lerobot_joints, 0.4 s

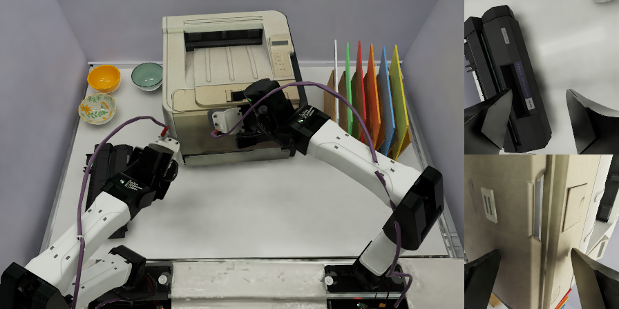R joints 45 95 89 -34 13 -66, 368 -16 248, 67 40 -63, 66 9 75, 82. L joints -28 55 39 -38 -29 5, 240 277 124, 68 18 -71, -21 -88 -43, 63. Camera -167 46 958, 50 0 -87, 0 -100 0
{"right_j1.pos": 45.2, "right_j2.pos": 95.1, "right_j3.pos": 89.1, "right_j4.pos": -33.9, "right_j5.pos": 12.9, "right_j6.pos": -66.0, "right_grip.pos": 100, "left_j1.pos": -28.0, "left_j2.pos": 55.2, "left_j3.pos": 39.4, "left_j4.pos": -37.8, "left_j5.pos": -28.9, "left_j6.pos": 4.7, "left_grip.pos": 77}

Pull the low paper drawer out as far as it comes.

{"right_j1.pos": 46.9, "right_j2.pos": 94.1, "right_j3.pos": 93.7, "right_j4.pos": -40.1, "right_j5.pos": 15.0, "right_j6.pos": -63.8, "right_grip.pos": 100, "left_j1.pos": -54.6, "left_j2.pos": 74.8, "left_j3.pos": 36.5, "left_j4.pos": -12.9, "left_j5.pos": -48.2, "left_j6.pos": 23.5, "left_grip.pos": 77}
